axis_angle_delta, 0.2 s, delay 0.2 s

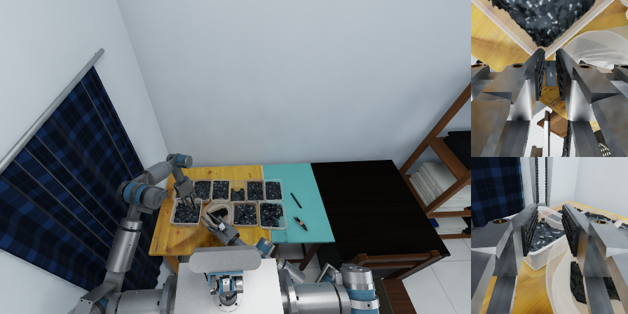R 472 127 178, 71 67 -22, 69 -73 0, 26. L 530 200 168, -15 -15 -98, 68 -73 0, 12. Camera -129 -25 1336, 66 -1 -75, -4 -100 -1

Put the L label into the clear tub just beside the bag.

right position: 0.4 2.5 -0.6; rotation: 0.61 -0.53 0.59 0.5; gripper: 2.6
left position: 0.1 0.0 0.0; rotation: -0.67 -0.64 0.38 0.1; gripper: 0.5
